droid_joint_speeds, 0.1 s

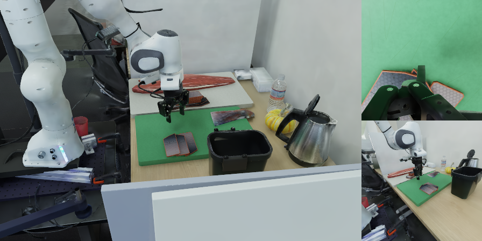R joints -2 -5 3 -152 3 153 56, 439 6 85, 7 2 -100, 85 52 7, 67. Camera 285 -944 741, 15 81 -57, 98 -18 0

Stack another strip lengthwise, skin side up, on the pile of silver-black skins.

[-0.16, -0.16, -0.10, -0.23, 0.02, 0.18, 0.34, 0.24]
